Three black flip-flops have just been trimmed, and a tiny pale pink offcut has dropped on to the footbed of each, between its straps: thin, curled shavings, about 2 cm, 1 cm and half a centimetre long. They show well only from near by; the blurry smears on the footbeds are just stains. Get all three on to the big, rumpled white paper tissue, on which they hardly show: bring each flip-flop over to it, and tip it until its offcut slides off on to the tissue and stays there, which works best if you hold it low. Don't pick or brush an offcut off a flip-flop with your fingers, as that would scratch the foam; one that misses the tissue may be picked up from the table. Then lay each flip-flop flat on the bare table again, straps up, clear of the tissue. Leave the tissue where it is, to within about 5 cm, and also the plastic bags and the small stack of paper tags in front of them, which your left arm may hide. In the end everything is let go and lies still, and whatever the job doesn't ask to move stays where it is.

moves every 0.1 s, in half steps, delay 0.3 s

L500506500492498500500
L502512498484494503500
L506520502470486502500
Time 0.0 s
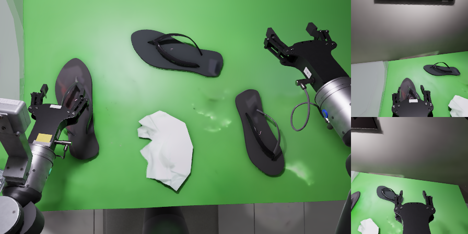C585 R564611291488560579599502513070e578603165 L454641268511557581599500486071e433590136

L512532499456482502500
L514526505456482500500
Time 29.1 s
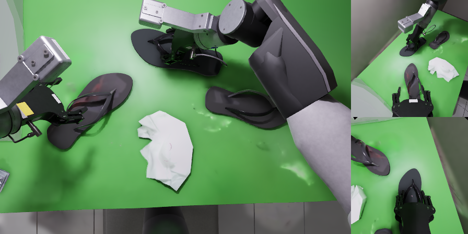C585 R511664299456589512525499597060e577583222 L459635264536589528561500421071e386553186

R502502498
hold
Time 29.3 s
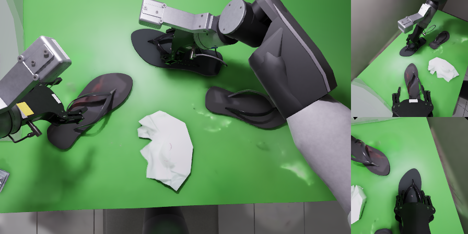C585 R511664299456589512525499597059e577583222 L459635264536589528561500421071e386553186

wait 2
R502490498
R502476496
R499450476500498500490
R496428456500494500490
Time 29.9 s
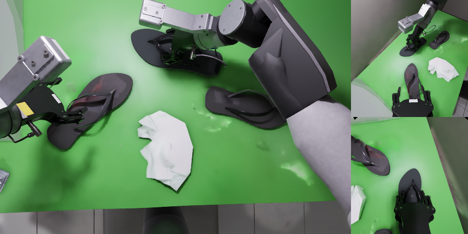C585 R511663298456589512525499597059e577584222 L459635264536589528561500421071e386553186

R494428422506488500490
R495434396510484499490
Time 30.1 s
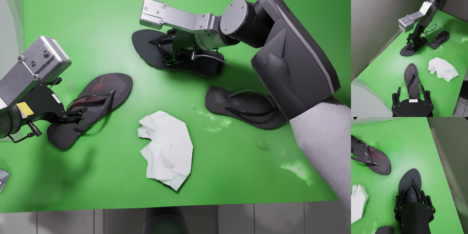C585 R511659296457589512525499597059e580584221 L459635264536589528561500421071e386553186

R493458372512480499490
R495474366516480499490
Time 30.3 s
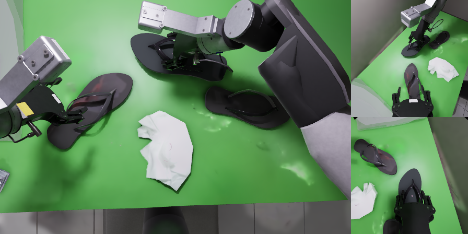C585 R511651290456589512522498598059e587584217 L459635264536589528561500421071e386553186

R495498362520480497490
R493514364524480497490
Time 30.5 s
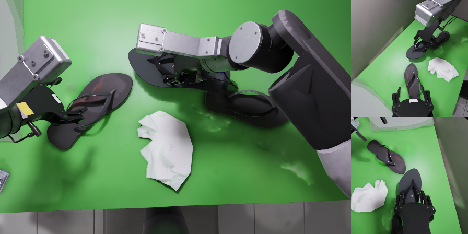C585 R510646278456589513515493599059e594585211 L459635264536589528561500421071e386553186

R494522382522484499490
R495520400518486501490
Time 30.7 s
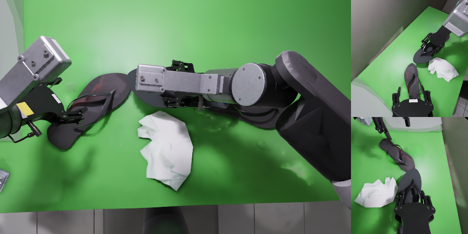C585 R510645265456588518509485598059e601586203 L459635264536589528561500421071e386553186

R497514432512490499490
R496508454506494500490
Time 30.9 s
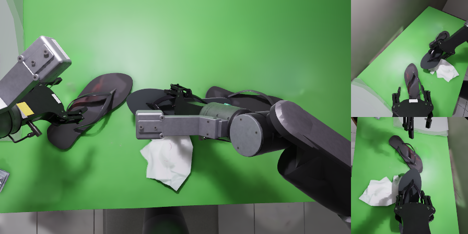C585 R509647253455586523503476597059e606586195 L459635264536589528561500421071e386553186

R497500480
R498500492
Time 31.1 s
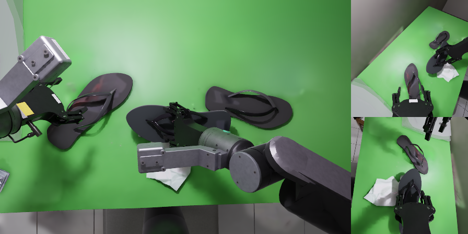C585 R509649246455585526499471596059e608586190 L459635264536589528561500421071e386553186

hold
hold
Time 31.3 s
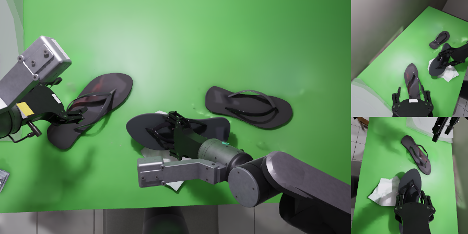C585 R509650243455585526499470595059e609586188 L459635264536589528561500421071e386553186

hold
hold
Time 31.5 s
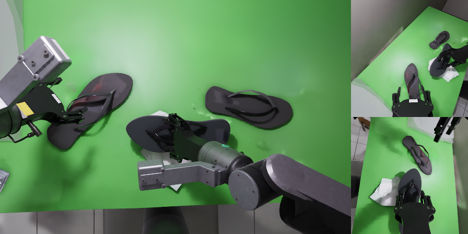C585 R509650243454585526499470595059e609586187 L459635264536589528561500421071e386553186

hold
R500496498510500499490
R500494496520500501490
R499496480526498501490
R501498476534498500490
R500498470534498500490
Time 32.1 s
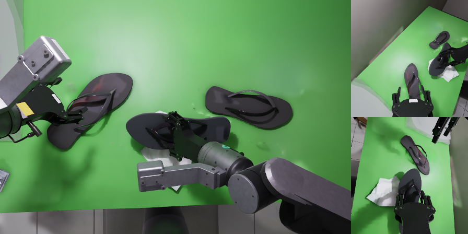C585 R509648244454582534499461592059e610585185 L459635264536589528561500421071e386553186

R500500466534500500490
R498498470534500500490
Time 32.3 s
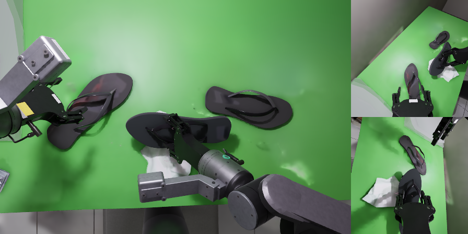C585 R509647244454578542499452588059e611585183 L459635264536589528561500421071e386553186

R498502466530498498490
R503506476520500499490
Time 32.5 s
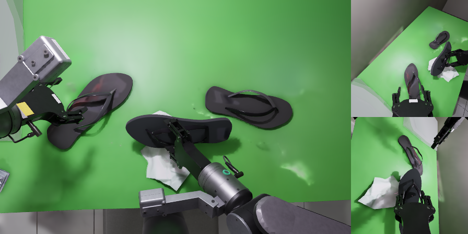C585 R509646243454571553499439580059e613584178 L459635264536589528561500421071e386553186

R503508480512500499490
R502504492506500500490
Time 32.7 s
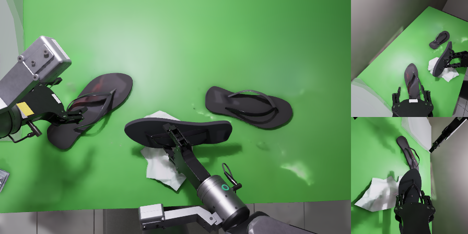C585 R509645241454563563499429570059e613584174 L459635264536589528561500421071e386553186

R500506494
hold
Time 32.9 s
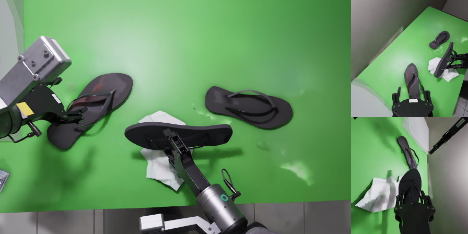C585 R509645239454557568499423564059e613584171 L459635264536589528561500421071e386553186

hold
hold
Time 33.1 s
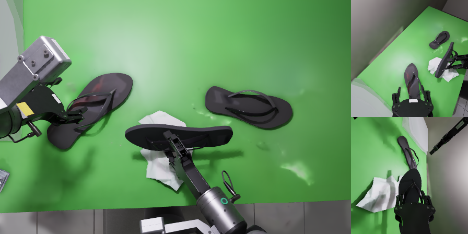C585 R509646238454557568498423564059e613584171 L459635264536589528561500421071e386553186

R510500497494500498490
R520498495488500499490
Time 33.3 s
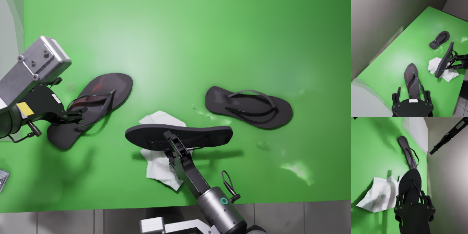C585 R509646238454557568498423564059e613584171 L459635264536589528561500421071e386553186

R548486496474500499490
R570480494462500500490
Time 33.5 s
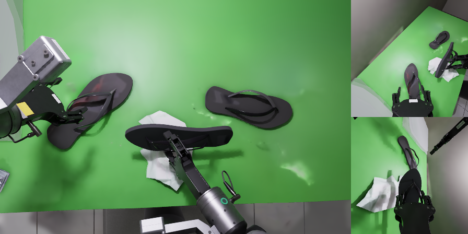C585 R509647237454559566498425566059e614584171 L459635264536589528561500421071e386553186

R596480497456500500490
R612488492448500499490
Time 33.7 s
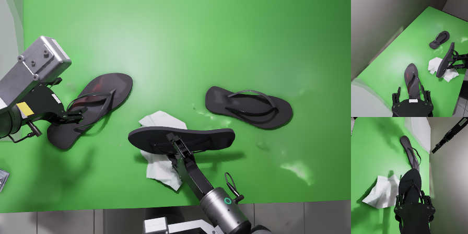C585 R513647235454566559498433574059e617580172 L459635264536589528561500421071e386553186

R630506495448500495490
R636518497450500497490
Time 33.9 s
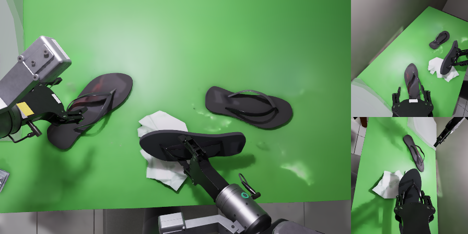C585 R521645233452575546499448585059e624571173 L459635264536589528561500421071e386553186

R636534497458502494490
R628538499466502494490
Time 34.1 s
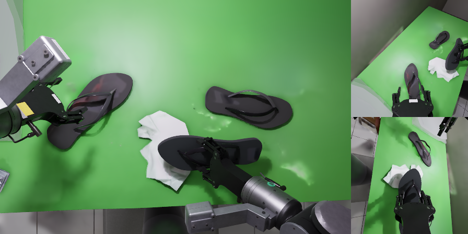C585 R533646230452583528498467595059e629561174 L459635264536589528561500421071e386553186

R600544495476500497490
R582548502486502497490
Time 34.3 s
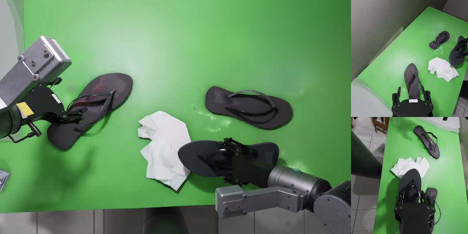C585 R546649228453587513498484599059e632553175 L459635264536589528561500421071e386553186

R550548497492502496490
R526548497
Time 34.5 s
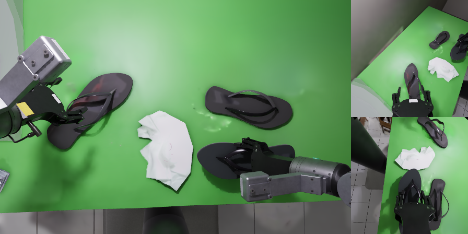C585 R556653228453588504498494600059e633550176 L459635264536589528561500421071e386553186

R508534496
R504524498
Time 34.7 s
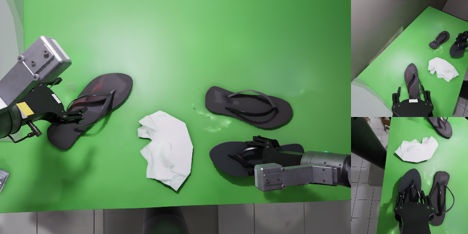C585 R561657228454589502498497600059e633551176 L459635264536589528561500421071e386553186

R500512500498500500514
R498504498498500500513
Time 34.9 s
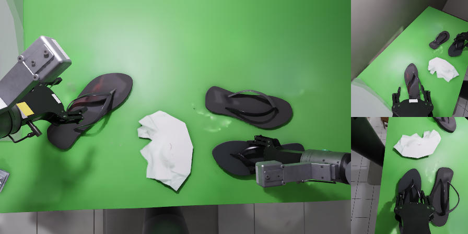C585 R564662227454589502498497600059e632553176 L459635264536589528561500421071e386553186

R500500498498500500511
hold
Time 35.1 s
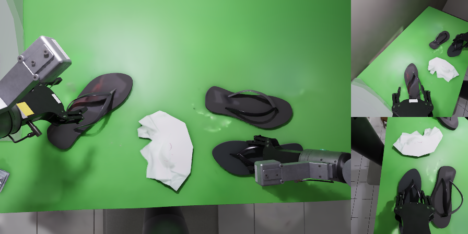C585 R564663227454589501498498600059e632555176 L459635264536589528561500421071e386553186

hold
hold
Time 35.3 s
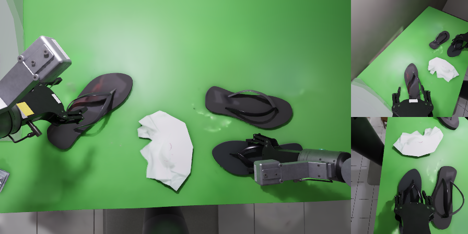C585 R563663227454589501498498600070e631555176 L459635264536589528561500421071e386553186

hold
hold
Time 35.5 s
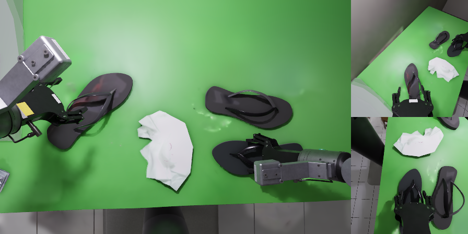C585 R564663227454589501498498600070e632555176 L459635264536589528561500421071e386553186

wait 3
R500486500
R500472500
R504436502
R510408501
R526406501
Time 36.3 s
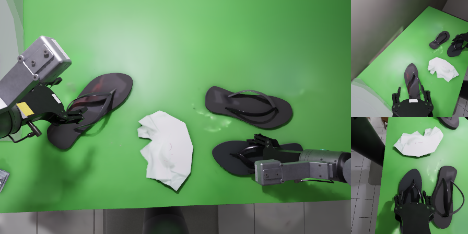C585 R564661227454589500499499600070e632552176 L459635264536589528561500421071e386553186

R536414500
R532442500
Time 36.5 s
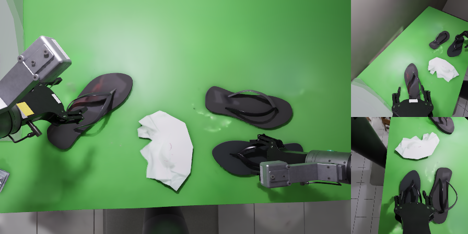C585 R564652227454589500499499600070e634545176 L459635264536589528561500421071e386553186

R526464503
R510482503
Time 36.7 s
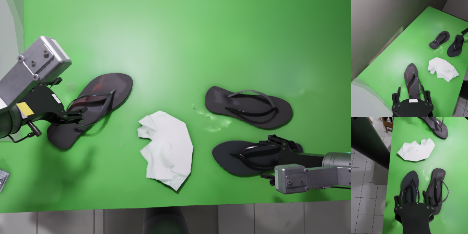C585 R567643227453588500499500600070e635535176 L459635264536589528561500421071e386553186

R504494504
R496498502
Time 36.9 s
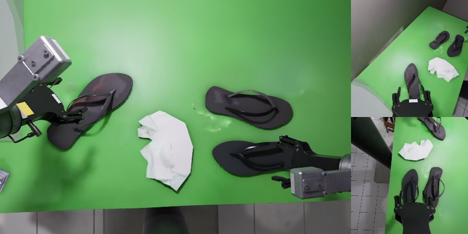C585 R570639226454589500499500600070e635529176 L459635264536589528561500421071e386553186

R496498502
R496498502
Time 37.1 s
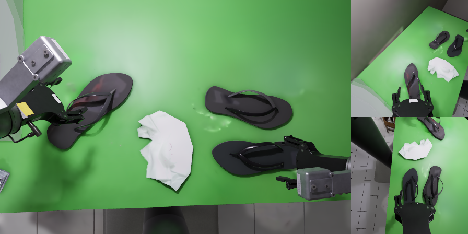C585 R571639227455589500499499600070e635528176 L459635264536589528561500421071e386553186

R498496502
hold
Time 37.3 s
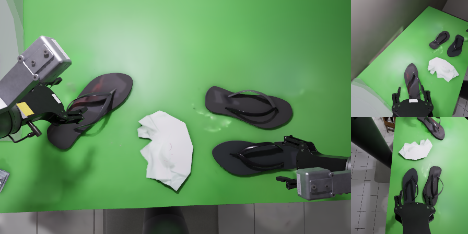C585 R571639227455589500499499600070e635528176 L459635264536589528561500421071e386553186

hold
hold
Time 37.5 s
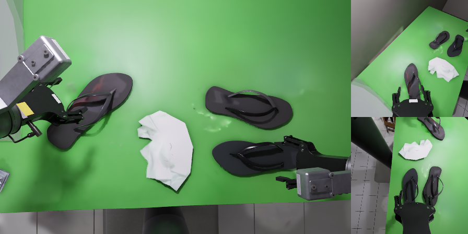C585 R571639227454589500499499600070e635528176 L459635264536589528561500421071e386553186

hold
hold
